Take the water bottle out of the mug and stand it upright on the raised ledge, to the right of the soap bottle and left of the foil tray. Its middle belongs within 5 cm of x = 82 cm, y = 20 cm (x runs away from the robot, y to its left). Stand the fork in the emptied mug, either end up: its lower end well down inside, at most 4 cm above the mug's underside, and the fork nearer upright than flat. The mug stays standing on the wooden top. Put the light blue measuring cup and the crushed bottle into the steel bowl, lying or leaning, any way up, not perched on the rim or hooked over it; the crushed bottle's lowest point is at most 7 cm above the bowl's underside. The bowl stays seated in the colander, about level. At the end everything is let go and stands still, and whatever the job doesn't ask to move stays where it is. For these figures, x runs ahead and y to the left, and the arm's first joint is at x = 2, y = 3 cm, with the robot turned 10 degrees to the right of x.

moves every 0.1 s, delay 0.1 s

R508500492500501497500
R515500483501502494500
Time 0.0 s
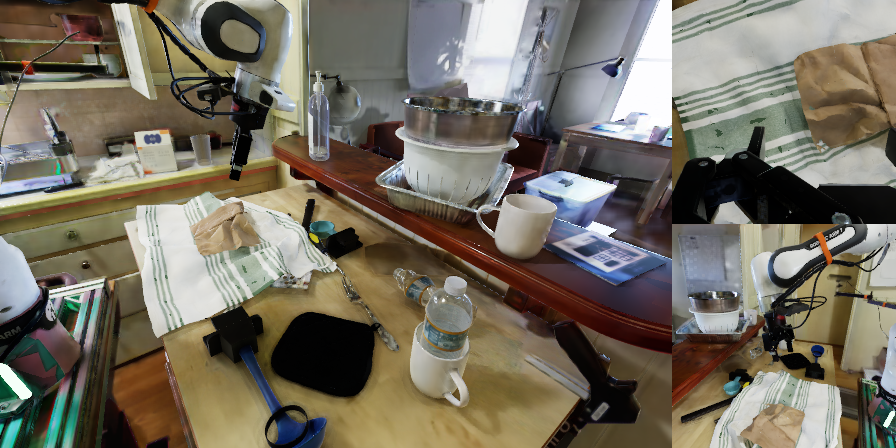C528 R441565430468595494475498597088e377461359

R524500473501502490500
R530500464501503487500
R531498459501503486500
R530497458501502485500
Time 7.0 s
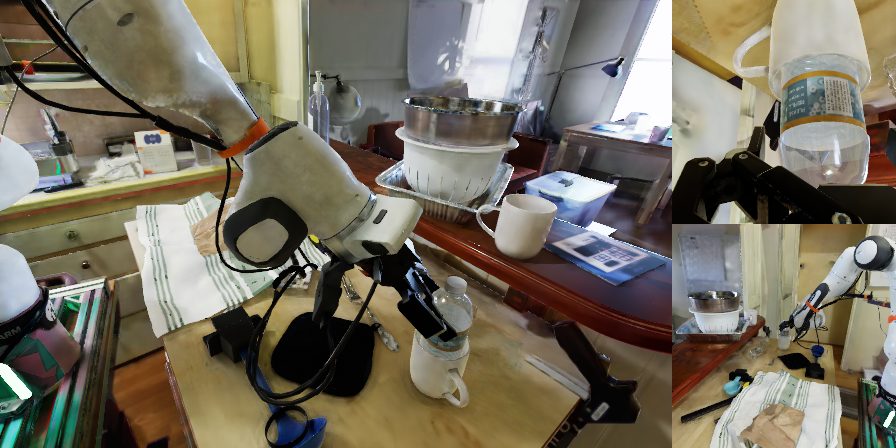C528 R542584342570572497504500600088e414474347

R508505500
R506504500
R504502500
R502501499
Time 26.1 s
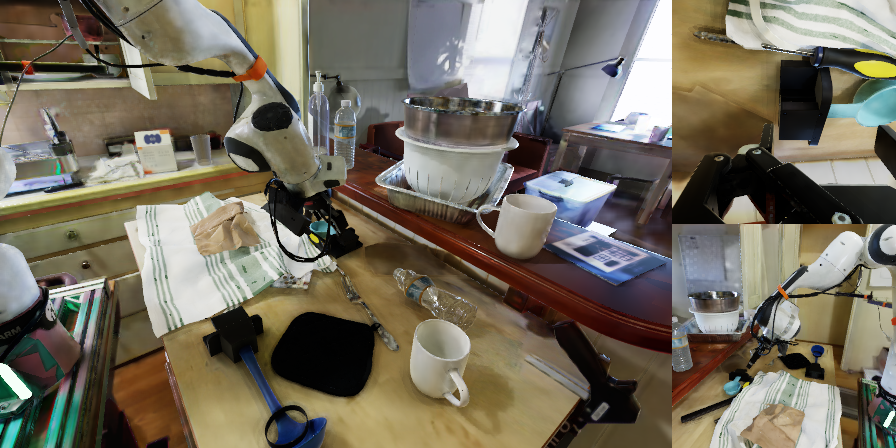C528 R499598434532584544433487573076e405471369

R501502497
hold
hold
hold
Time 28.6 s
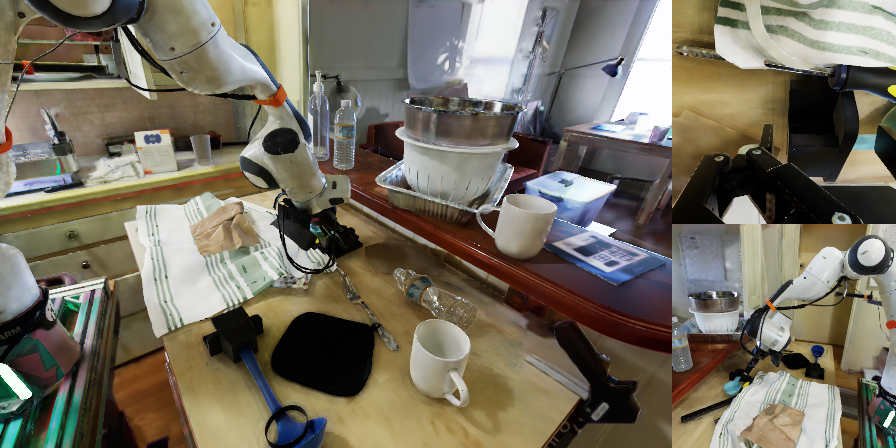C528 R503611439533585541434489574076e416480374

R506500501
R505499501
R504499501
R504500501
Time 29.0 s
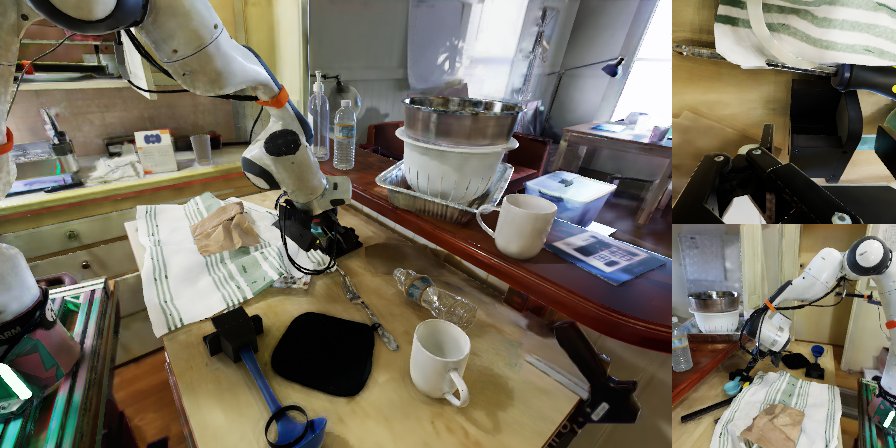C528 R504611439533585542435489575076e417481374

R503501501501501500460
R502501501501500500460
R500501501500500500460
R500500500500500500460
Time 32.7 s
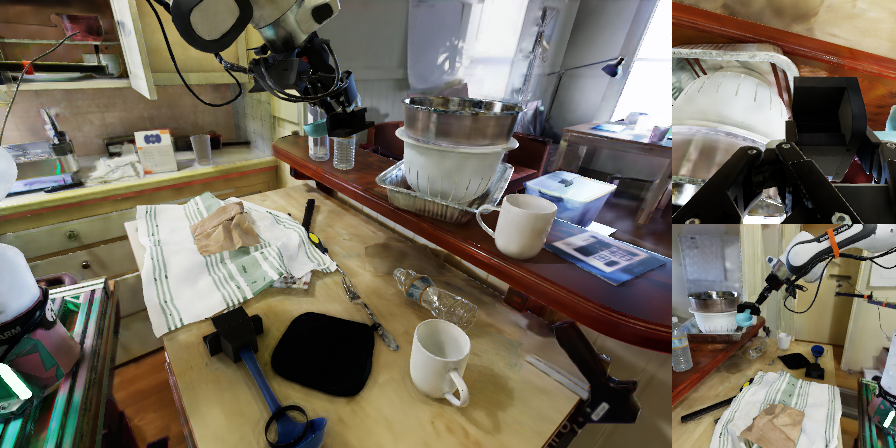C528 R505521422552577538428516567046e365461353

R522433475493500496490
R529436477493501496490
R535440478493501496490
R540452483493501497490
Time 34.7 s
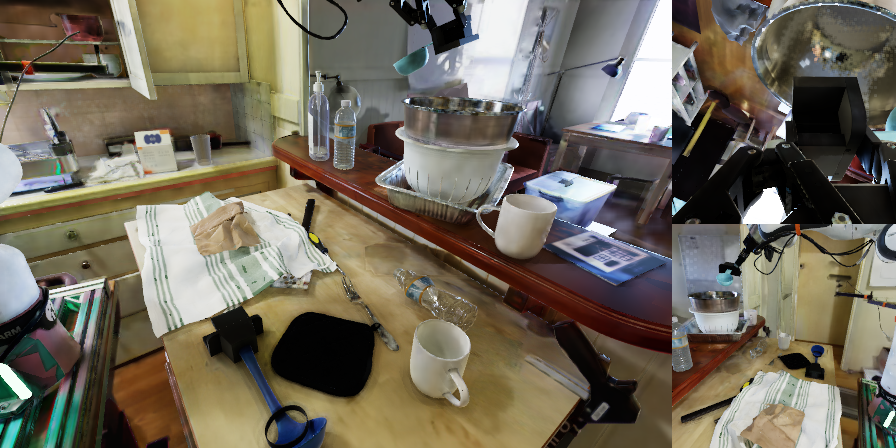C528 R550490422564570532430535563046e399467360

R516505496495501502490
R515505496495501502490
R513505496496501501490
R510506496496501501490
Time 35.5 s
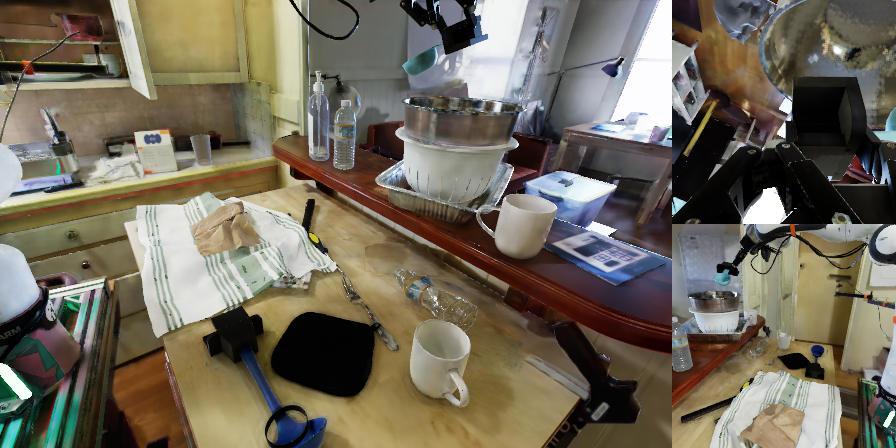C528 R554489423564570532430536562046e403469361

R504506495496501502490
R504505495497501501490
R504503496
R502502497
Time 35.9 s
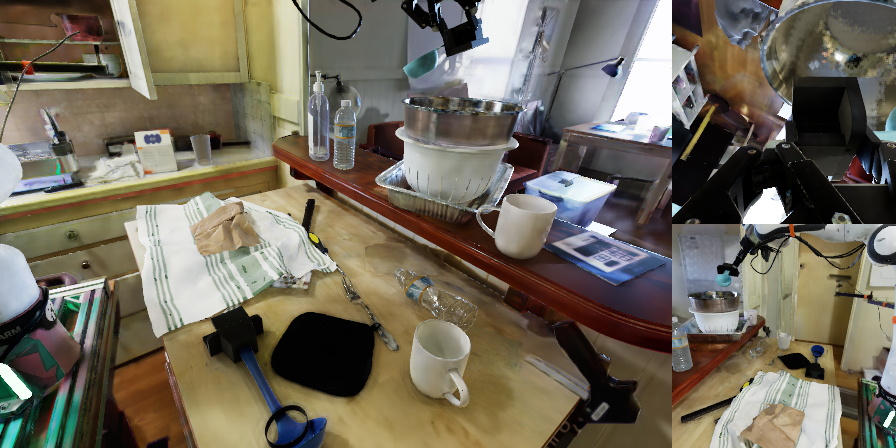C528 R555491422563572529430537561046e404470362

hold
hold
hold
hold
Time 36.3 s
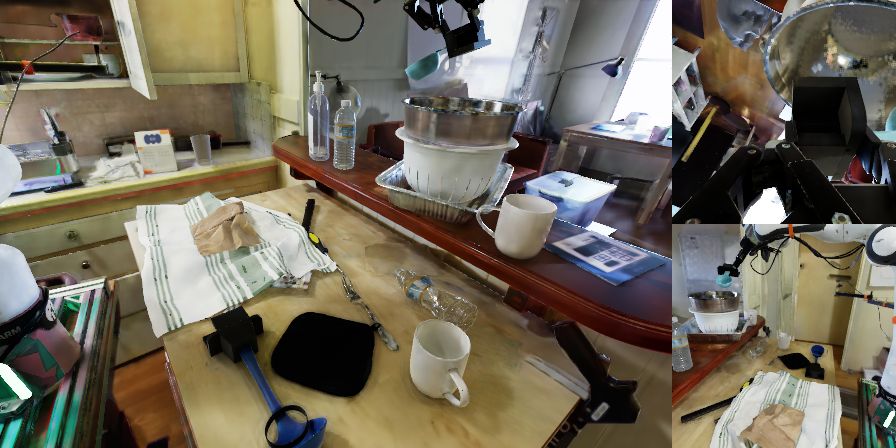C528 R555491421563572529430537561046e405470362

hold
hold
hold
R507501505
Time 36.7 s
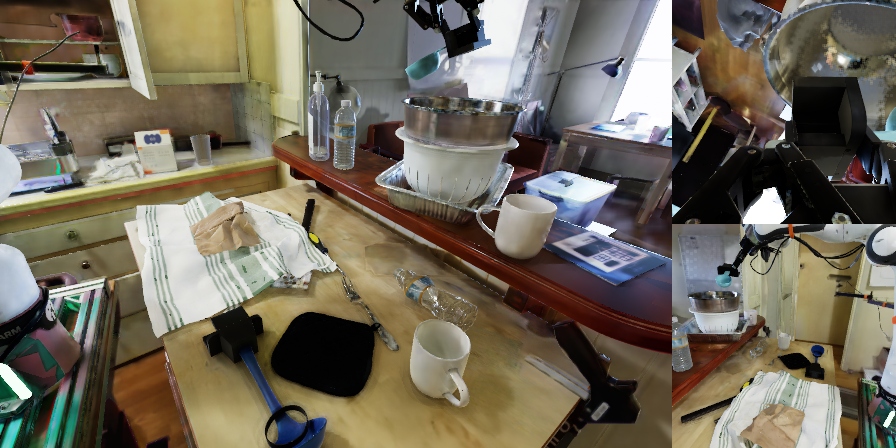C528 R555491421563572529430537562046e405470362

R516503511501500499490
R527505518501499497490
R537507524502499496490
R544509527502499496490
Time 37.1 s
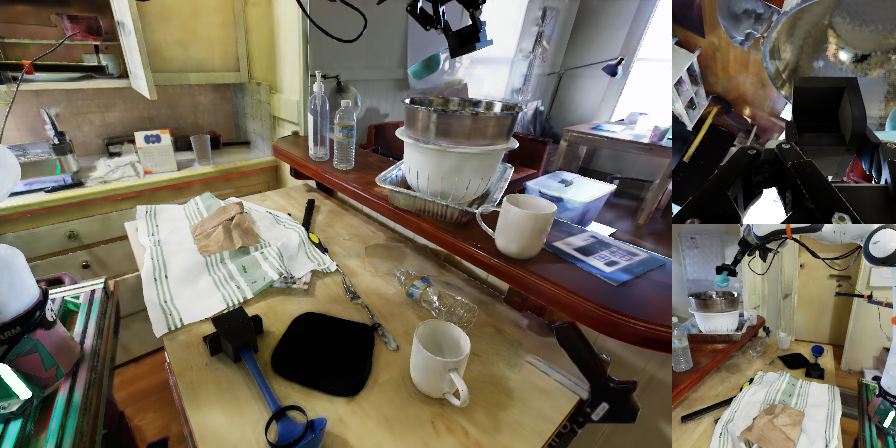C528 R560492426564571529430537561046e410474364

R548508528502499495490
R544516525502499497490
R539524521501499499490
R528533513500500502490
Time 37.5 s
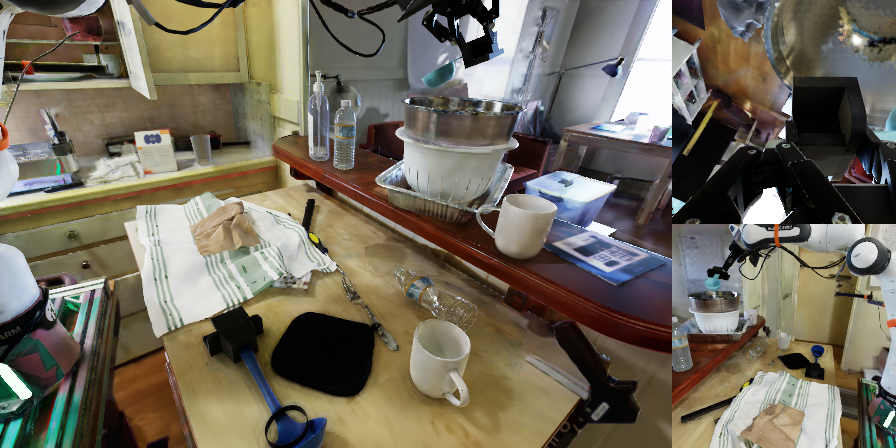C528 R569497432565570530430538561046e419480368

R520538507498500504490
R513540503498500505490
R509540502498500506490
R507540501497500506490
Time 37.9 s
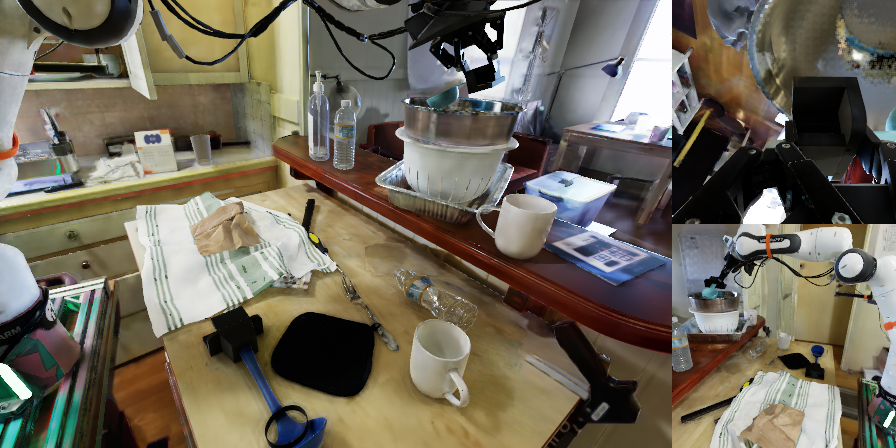C528 R572510434561574529428536560046e425487370

R507541501497500506490
R507540501497500506490
R507536501498501505490
R506529500499501504490
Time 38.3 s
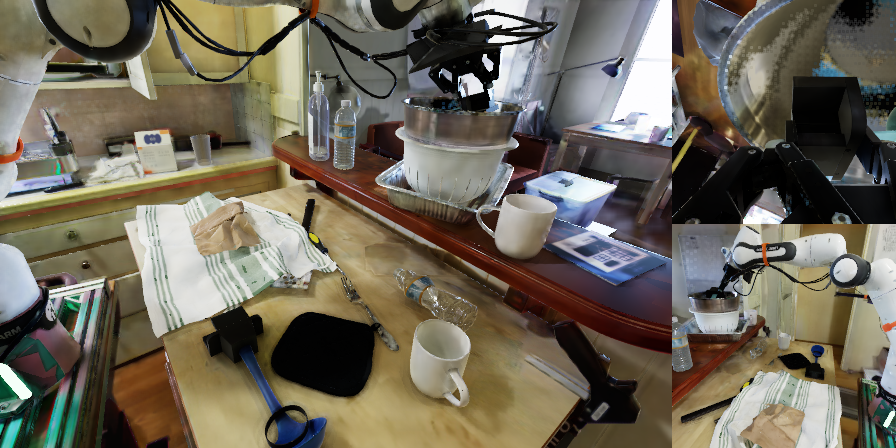C528 R573524434555580526426532558046e428491372

R506523500499501503490
R504518499499500503490
R504514499
R504512499
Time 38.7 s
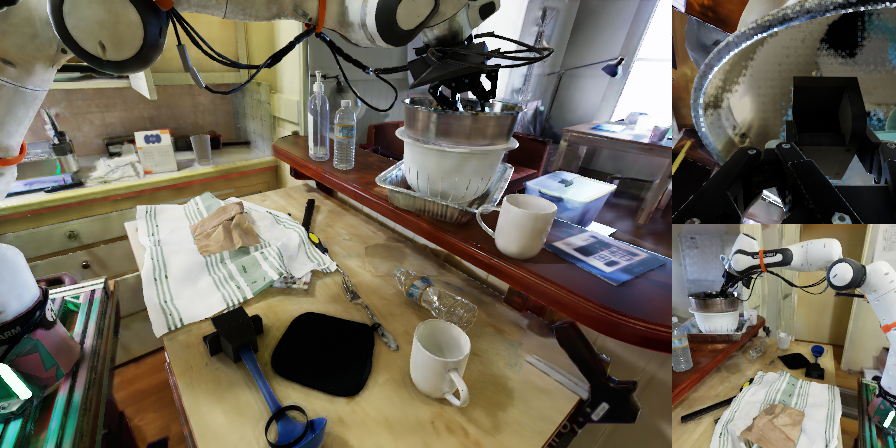C528 R573530434552582525425531558046e430493372

R504508499500500501490
R504508499
R503508499500500501490
R503509499499500502490
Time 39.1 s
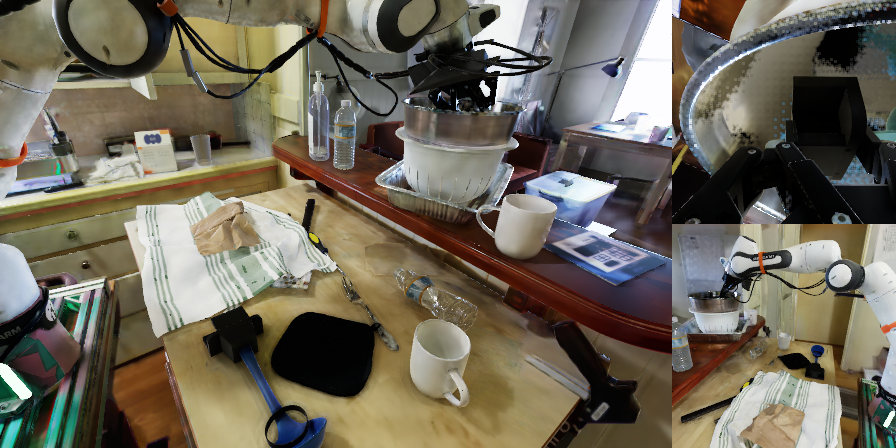C528 R573533434551582524424530558046e430494373

R503510499
R504507499
R504504499
R504502499
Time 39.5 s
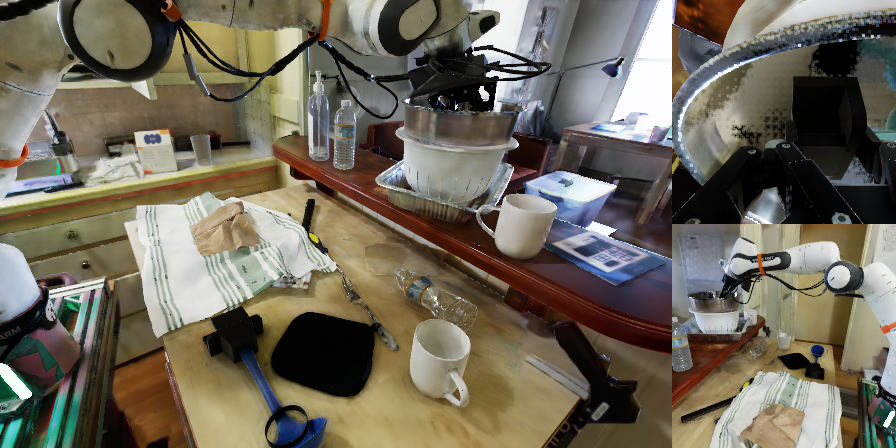C528 R573535434550583523424530558046e431495373

R504501499
R504500499
R503501499
R503501499501500500518
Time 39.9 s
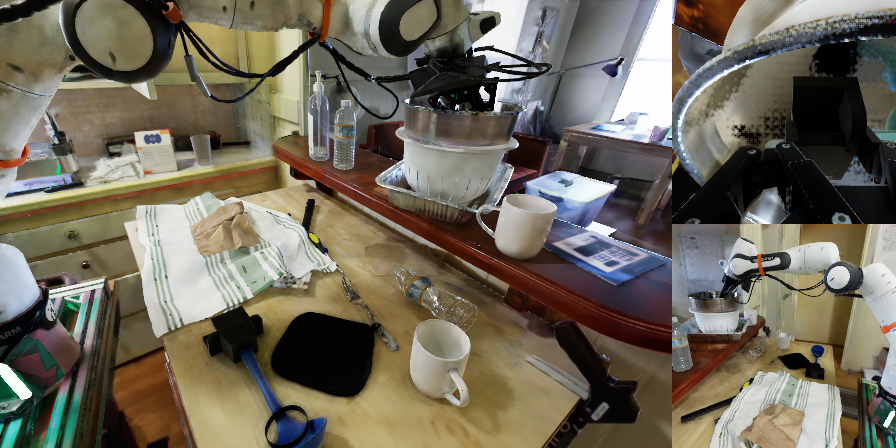C528 R574535434550583523424530558046e431495373

R502501499501500500518
R501500499501500500518
R501500499500500500511
hold
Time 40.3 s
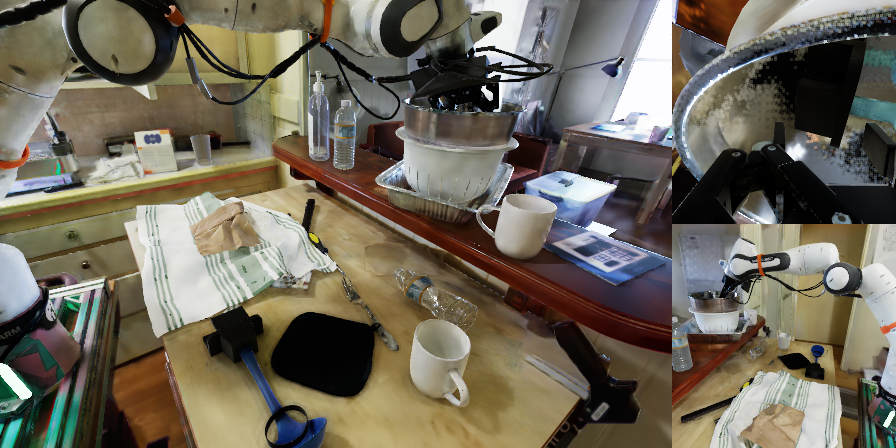C528 R574534434551583523424530558064e432496373

hold
hold
hold
hold
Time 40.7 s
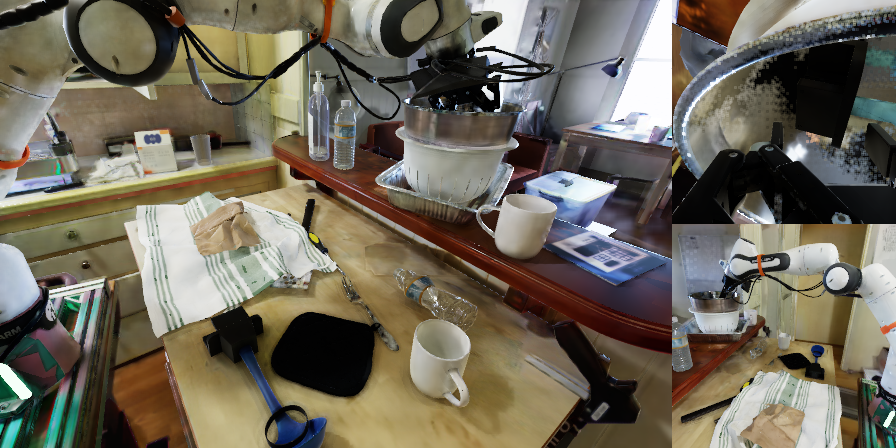C528 R575535434551583523424530558063e432496373

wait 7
R499488501501500498500
R500476501502500496500
R496459499504501493500
R492446498506501492500
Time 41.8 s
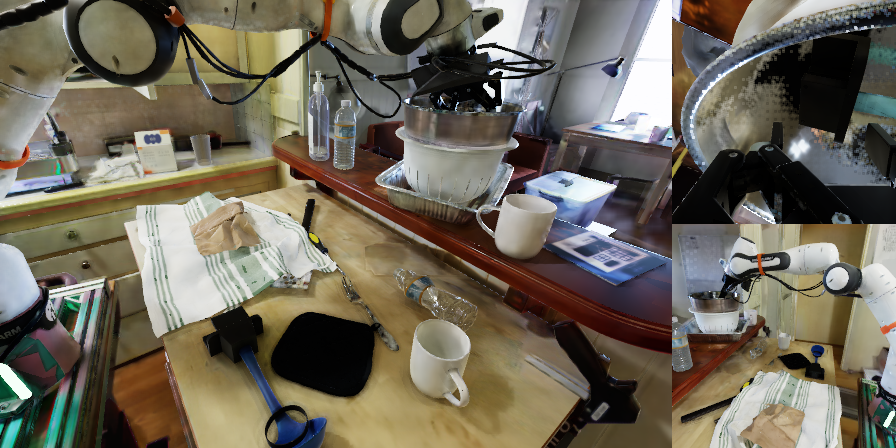C528 R575531434553581524425531559063e431494373

R479445493508505494500
R467452488510507498500
R456466484511510502505
R449477481511511505505
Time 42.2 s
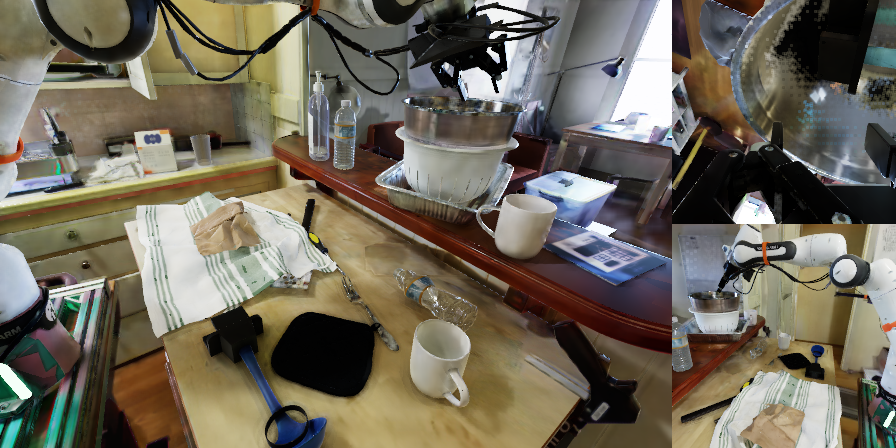C528 R572514432559576527430530565064e425487370

R445487477511512506506
R443493475511513507500
R442498472511514507500
R442501470511514507500
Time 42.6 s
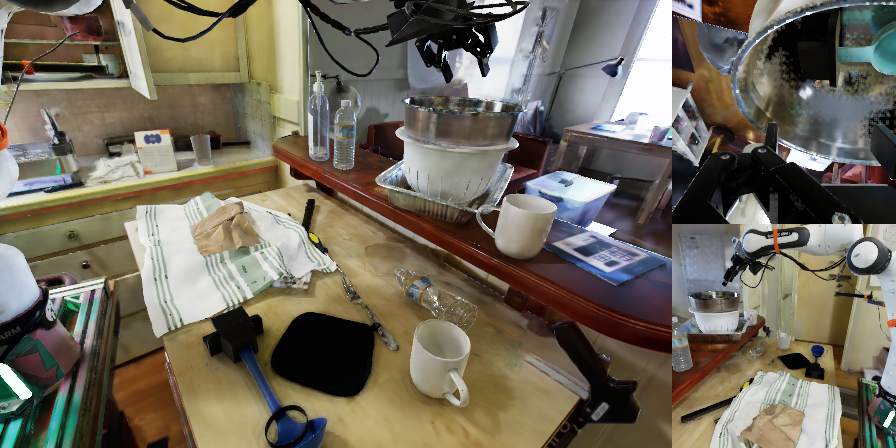C528 R559509426557578528438517577071e412475365

R443504468511515507500
R443506467511515507500
R444508466511515507500
R444509467512515507500
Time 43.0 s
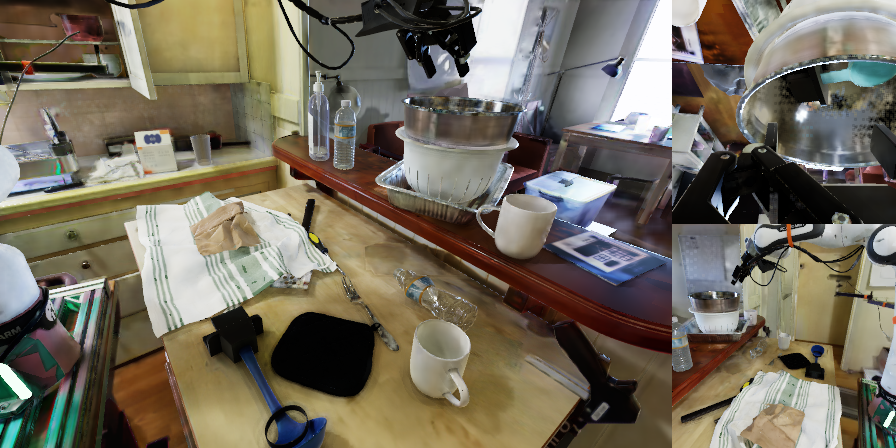C528 R548509418554579527448506585071e401468361

R446512467512516507500
R447514466512516506500
R450518466512517506500
R452521466512517506500
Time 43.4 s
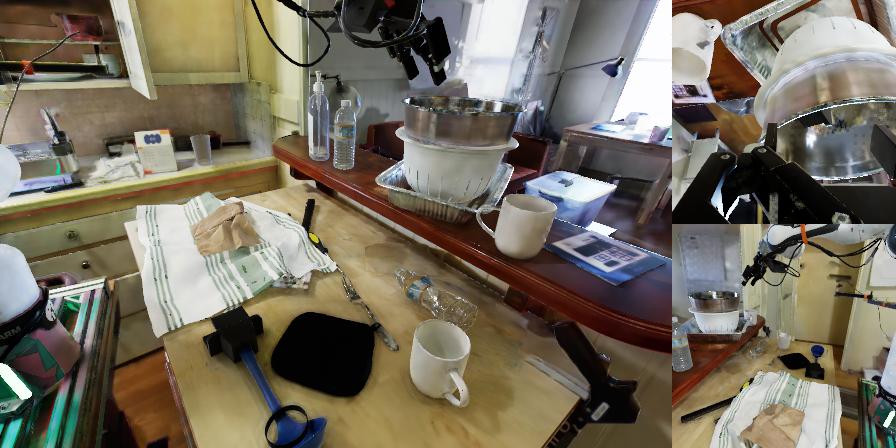C528 R537511409552581528461493592071e389463357

R455525467512518507500
R458529467513519507500
R463533468513519507500
R468537469513519507500
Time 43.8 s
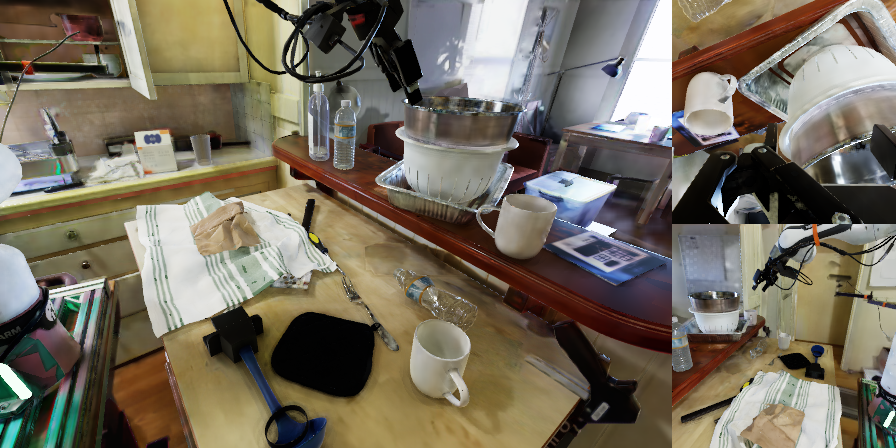C528 R527519398549582528481478596071e380461353

R473540471512519506500
R477542472512519506500
R481543474511519506500
R483543475511519506500
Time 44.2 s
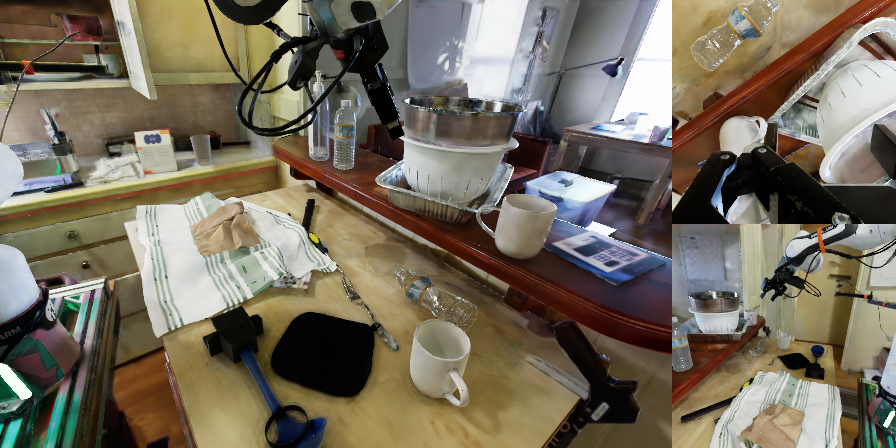C528 R522532390547583528501467594071e377461352

R486543476511518506500
R487543476511518506500
R491544477510518506500
R495546478510519506500
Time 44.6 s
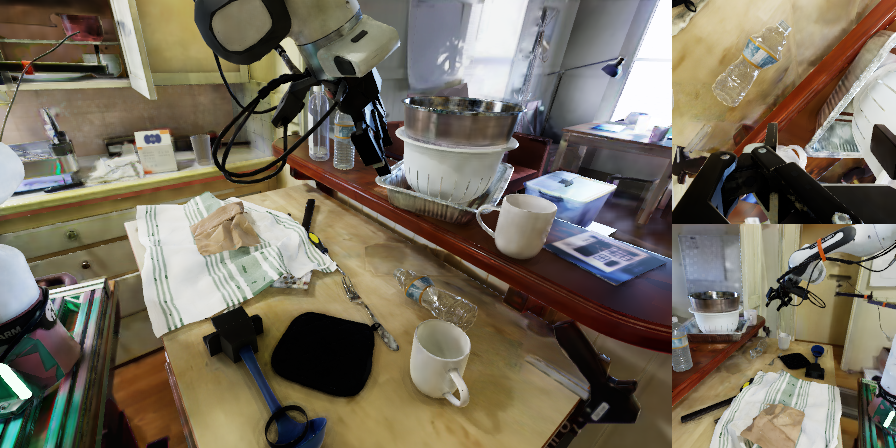C528 R520542384545584529517460590071e378461352

R501547481510519506500
R505549482510519506500
R511549484509519507500
R515548486509519507500
